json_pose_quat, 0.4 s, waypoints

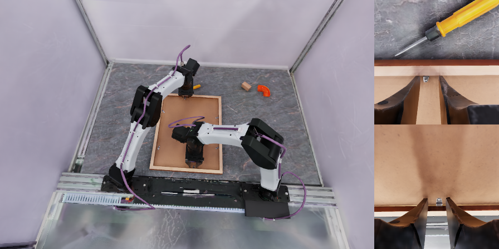R 110 11 24, -1 -1 -100, -3 -100 1, 24. L 496 68 35, 44 -1 -90, 0 -100 1, 24. Camera -166 33 910, 48 2 -88, 6 -100 1
{"right": {"position": [0.110, 0.011, 0.024], "rotation": [0.004, 1.000, -0.015, -0.007], "gripper": 0.024}, "left": {"position": [0.496, 0.068, 0.035], "rotation": [0.003, 0.975, 0.001, 0.224], "gripper": 0.024}}

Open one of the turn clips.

{"right": {"position": [0.110, 0.010, 0.024], "rotation": [0.009, 0.998, 0.057, -0.007], "gripper": 0.000}, "left": {"position": [0.494, 0.070, 0.026], "rotation": [0.009, 0.974, -0.060, 0.217], "gripper": 0.000}}
